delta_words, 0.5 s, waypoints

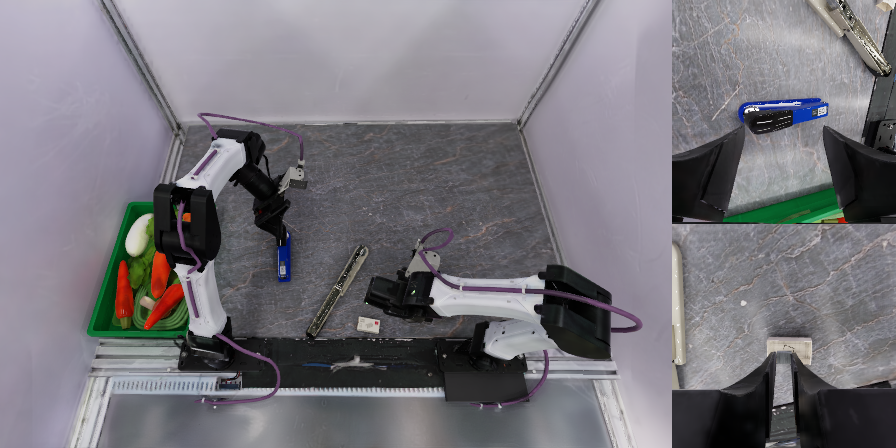R 146 907 293, 12 82 56, 94 9 -34, 14. L -157 840 474, 59 77 -26, 7 -37 -93, 80. Camera 954, -2 87 48, 100 2 0

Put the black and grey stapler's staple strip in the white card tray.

R left 4 down 14 tipnear 2 tipright 4 close 6 L down 1 tipaway 0 open 1
